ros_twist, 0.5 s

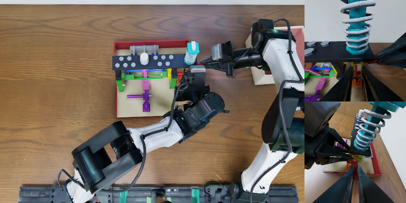R 394 -141 179, 7 88 -46, 96 6 26, 9. L 375 -92 160, 97 3 -24, 3 -100 0, 22. Camera 24 27 900, 32 0 -95, 0 -100 0

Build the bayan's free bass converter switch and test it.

right_twist: {linear: {x: -0.007, y: -0.016, z: 0.010}, angular: {x: 0.00, y: -0.02, z: 0.02}}
right_gripper: {position: 0.000}
left_twist: {linear: {x: 0.001, y: 0.000, z: -0.001}, angular: {x: 0.00, y: 0.00, z: 0.00}}
left_gripper: {position: 0.000}
